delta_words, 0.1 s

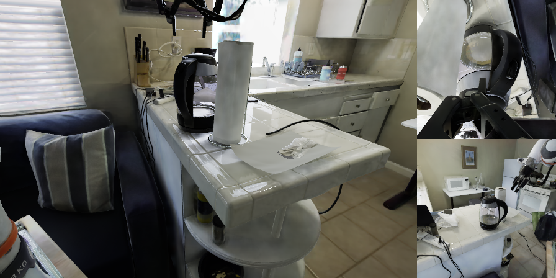R -45 -21 535, -7 88 47, -100 -4 -7, 64. Camera 279, 1 42 91, 100 -2 0

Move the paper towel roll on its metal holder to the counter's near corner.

R right 41 up 28 away 12 tipaway 3 ccw 10 tipleft 1 close 11
